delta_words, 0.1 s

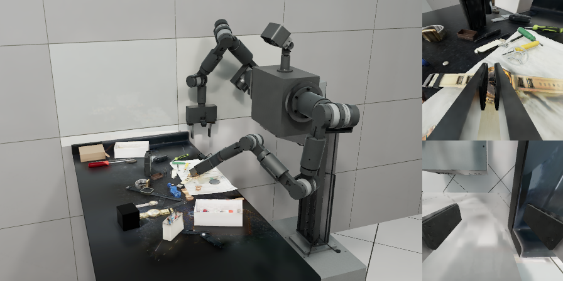R -54 772 2200, -3 100 -1, -93 -3 -36, 86. L -76 777 1746, -71 57 40, 49 0 87, 7. Camera 811, 0 34 94, 100 0 0

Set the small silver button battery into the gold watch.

R right 0 L right 1 down 3 tipaway 0 close 1
